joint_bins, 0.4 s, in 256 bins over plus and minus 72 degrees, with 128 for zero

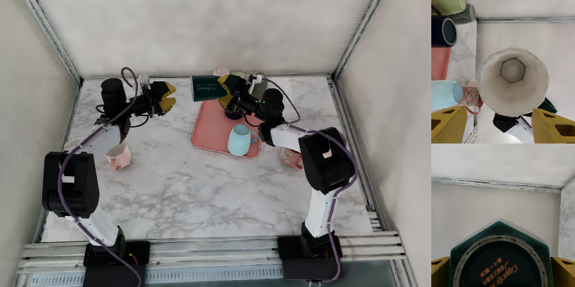R joints 21 111 63 57 -39 91, 462 -28 264, 52 84 12, 12 7 -99, 72. L joints -4 98 63 23 58 -77, 435 119 263, 43 -90 -11, 1 -11 99, 47. Camera -152 13 967, 50 -3 -87, -3 -100 1

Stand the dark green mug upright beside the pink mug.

128 128 128 128 129 127 86 128 128 128 128 128 128 131
